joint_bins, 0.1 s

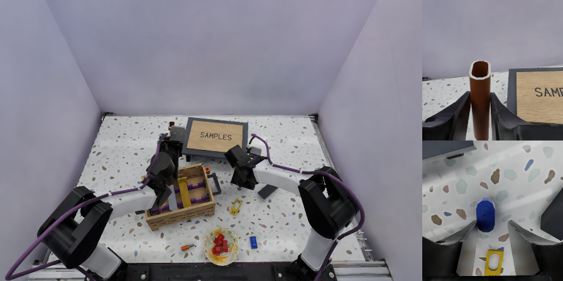R joints 35 104 64 -30 26 50, 332 -134 38, 49 -18 -85, -35 -94 -1, 39. L joints -35 90 41 59 -36 17, 420 146 244, 99 3 12, 5 -98 -20, 22. Camera -110 21 871, 62 -2 -78, -2 -100 2

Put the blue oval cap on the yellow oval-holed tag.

127 130 130 127 128 128 117 128 128 128 128 128 128 0
